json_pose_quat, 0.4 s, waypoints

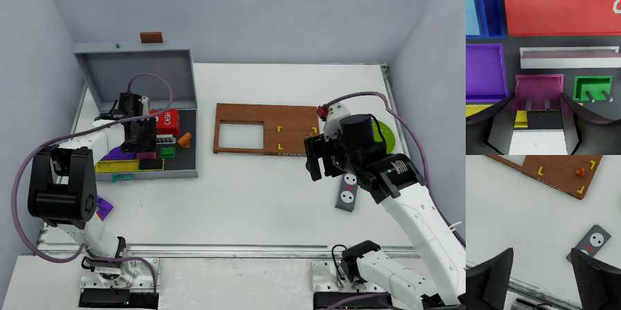R 236 -209 242, 65 26 -71, 38 -93 1, 67. L 358 282 76, 45 1 -89, 5 -100 1, 48. Camera -166 6 976, 49 0 -87, 1 -100 0
{"right": {"position": [0.236, -0.209, 0.242], "rotation": [0.070, -0.908, -0.178, -0.374], "gripper": 0.067}, "left": {"position": [0.358, 0.282, 0.076], "rotation": [0.000, 0.972, 0.028, 0.233], "gripper": 0.048}}

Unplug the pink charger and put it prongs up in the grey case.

{"right": {"rotation": [0.071, -0.911, -0.176, -0.367], "gripper": 0.068}, "left": {"position": [0.358, 0.283, 0.083], "rotation": [0.003, 0.970, 0.037, 0.240], "gripper": 0.035}}
